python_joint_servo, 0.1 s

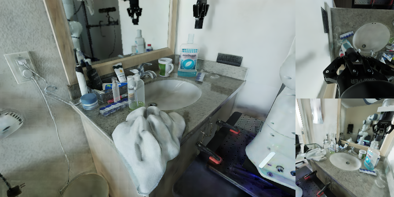R joints -17 11 -21 -88 3 100 -38, 509 -363 326, 1 -2 -100, 1 100 -2, 42. Camera 68 531 380, 60 -63 -50, -73 -69 -1
arm.servo_j([-0.291, 0.200, -0.363, -1.537, 0.058, 1.739, -0.669])
arm.gripper.move(0.042)

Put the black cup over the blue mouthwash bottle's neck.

arm.servo_j([-0.305, 0.348, -0.352, -1.370, 0.116, 1.697, -0.656])
arm.gripper.move(0.001)
